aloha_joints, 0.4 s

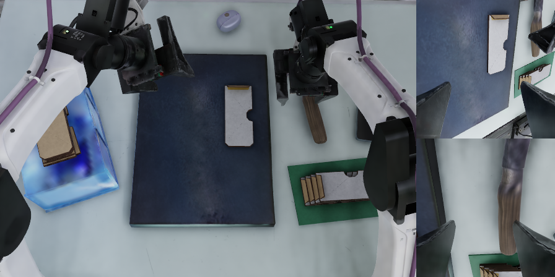R joints 16 127 106 -54 4 11, 444 -188 62, 27 1 -96, 7 -100 1, 70. L joints -18 109 95 -40 20 -34, 421 84 177, 42 -51 -75, 3 -82 57, 84. Camera -4 2 880, 39 1 -92, 2 -100 0
[-0.322, 1.911, 1.660, -0.696, 0.356, -0.596, 0.98, 0.272, 2.216, 1.848, -0.943, 0.064, 0.187, 0.82]

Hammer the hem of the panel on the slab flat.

[-0.322, 1.911, 1.660, -0.696, 0.356, -0.596, 0.98, 0.216, 2.149, 1.759, -0.863, 0.027, 0.063, 0.82]
